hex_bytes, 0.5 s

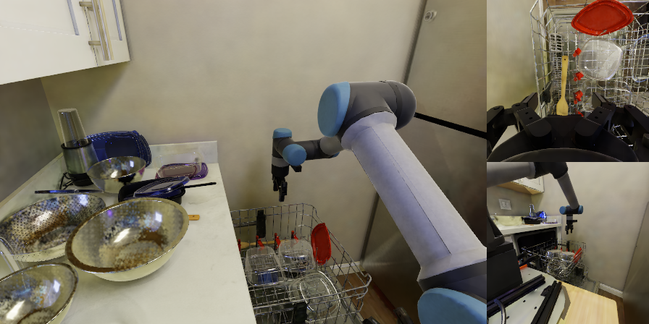R 154 604 980, 0 100 0, 16 0 -99, 85. Camera 508, 0 41 91, 100 1 0

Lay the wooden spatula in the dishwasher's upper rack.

done
